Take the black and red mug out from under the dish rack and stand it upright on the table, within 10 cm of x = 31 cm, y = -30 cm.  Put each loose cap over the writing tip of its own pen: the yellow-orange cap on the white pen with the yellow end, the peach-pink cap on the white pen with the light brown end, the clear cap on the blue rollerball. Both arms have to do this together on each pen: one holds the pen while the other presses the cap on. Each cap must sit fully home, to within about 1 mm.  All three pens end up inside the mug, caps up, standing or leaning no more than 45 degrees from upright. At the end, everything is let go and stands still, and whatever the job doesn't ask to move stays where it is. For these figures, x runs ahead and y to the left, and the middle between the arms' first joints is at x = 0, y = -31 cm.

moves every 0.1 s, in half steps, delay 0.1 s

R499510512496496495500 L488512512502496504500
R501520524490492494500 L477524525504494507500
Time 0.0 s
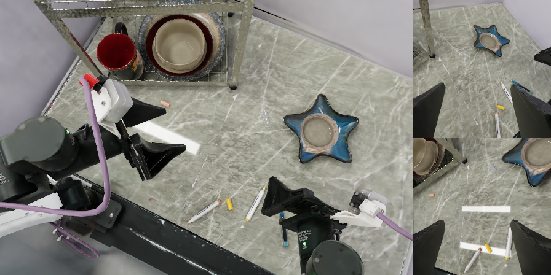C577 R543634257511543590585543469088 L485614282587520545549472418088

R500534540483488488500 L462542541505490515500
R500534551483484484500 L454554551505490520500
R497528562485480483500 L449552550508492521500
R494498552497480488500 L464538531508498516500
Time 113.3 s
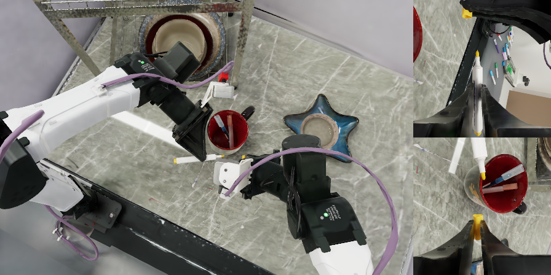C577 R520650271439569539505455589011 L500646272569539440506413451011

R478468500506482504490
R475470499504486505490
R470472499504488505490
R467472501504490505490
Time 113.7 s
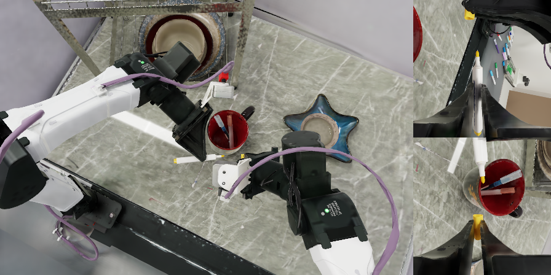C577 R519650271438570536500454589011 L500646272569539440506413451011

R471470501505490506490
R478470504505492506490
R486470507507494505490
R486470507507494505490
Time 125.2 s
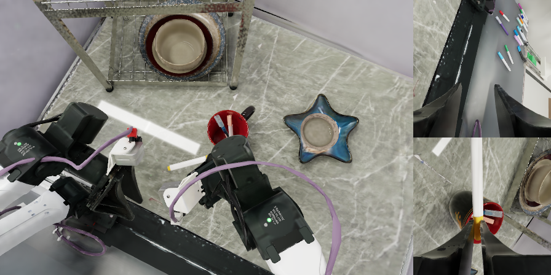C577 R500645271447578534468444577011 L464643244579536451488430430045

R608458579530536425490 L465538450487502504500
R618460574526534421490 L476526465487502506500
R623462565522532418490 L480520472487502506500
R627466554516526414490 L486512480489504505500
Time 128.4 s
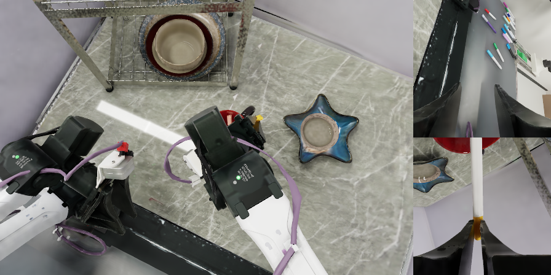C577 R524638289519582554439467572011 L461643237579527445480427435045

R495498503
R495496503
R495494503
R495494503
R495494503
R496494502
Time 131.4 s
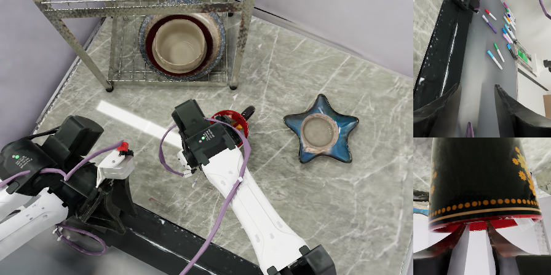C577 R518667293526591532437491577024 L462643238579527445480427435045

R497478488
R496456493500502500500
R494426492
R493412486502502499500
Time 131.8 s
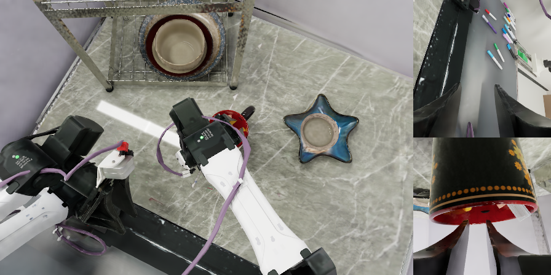C577 R517663293525591533437490577025 L462643238579527445480427435045

R490412469
R488422457497502495500
R493448454494504492500
R500466460494504492500
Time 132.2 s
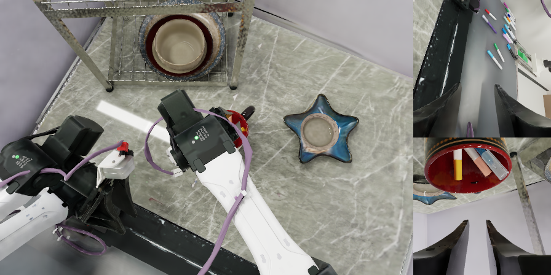C577 R513649292523591536436486576025 L462643238579527445480427435045

R511482472494506492500
R515494481496506493500
R513496489499504494500
R510500493499504494500
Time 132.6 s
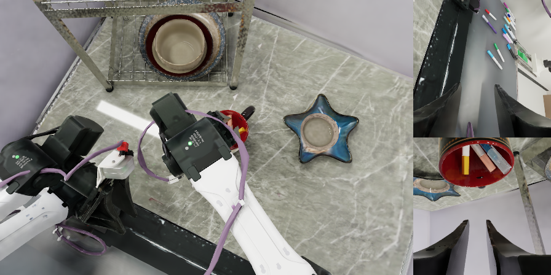C577 R512646288524591533437489577025 L462643238579527445480427435045

R510500493499504494500
R510500493499504494500
R507500496
R505500497
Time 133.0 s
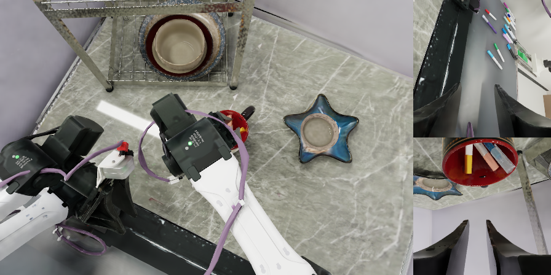C577 R513646288526591533438490578025 L462643238579527445480427435045

hold
hold
hold
hold
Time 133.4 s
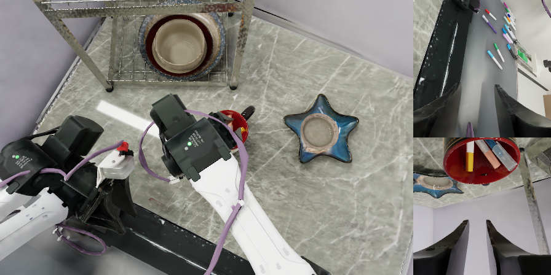C577 R514645288527590533438490578025 L462643238579527445480427435045

hold
hold
hold
hold
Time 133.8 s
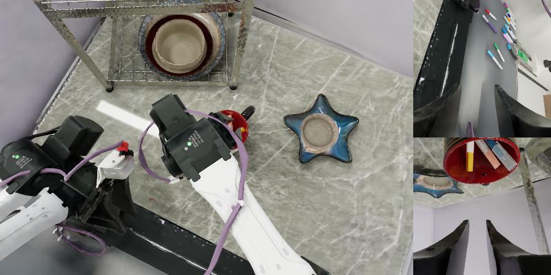C577 R514645288527590533438490578025 L462643238579527445480427435045

hold
hold
hold
hold
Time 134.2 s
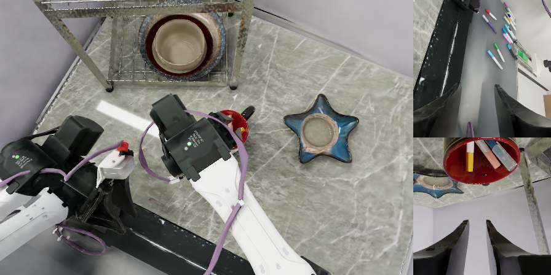C577 R514645288527590533438490578025 L462643238579527445480427435045

hold
hold
hold
hold
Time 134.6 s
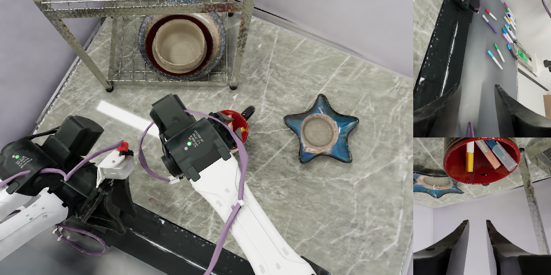C577 R514645288527590533438490578025 L462643238579527445480427435045

done
